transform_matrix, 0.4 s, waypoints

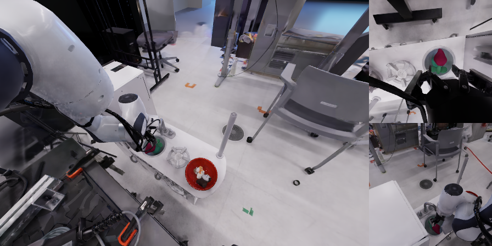R 555 186 90, 2 8 -100, 4 100 8, 67. Camera 393 -235 719, 48 41 -77, 61 -79 -5
matrix: -0.999 0.042 0.016 0.555 0.043 0.996 0.075 0.186 -0.013 0.076 -0.997 0.090; gripper: 0.067

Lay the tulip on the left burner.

matrix: -0.998 0.064 0.014 0.556 0.065 0.993 0.094 0.195 -0.008 0.095 -0.995 0.076; gripper: 0.068
